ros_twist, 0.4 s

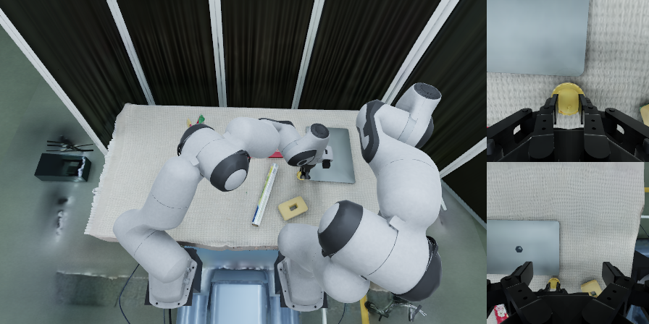R 337 -488 309, 0 1 -100, -100 3 0, 85. L 397 -282 41, 0 0 -100, -100 0 0, 24. Camera -199 -20 1205, 49 0 -87, 2 -100 1

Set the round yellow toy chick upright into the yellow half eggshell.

right_twist: {linear: {x: 0.000, y: 0.000, z: 0.000}, angular: {x: 0.00, y: 0.00, z: 0.00}}
right_gripper: {position: 0.085}
left_twist: {linear: {x: -0.001, y: 0.000, z: 0.001}, angular: {x: 0.00, y: 0.00, z: 0.00}}
left_gripper: {position: 0.039}
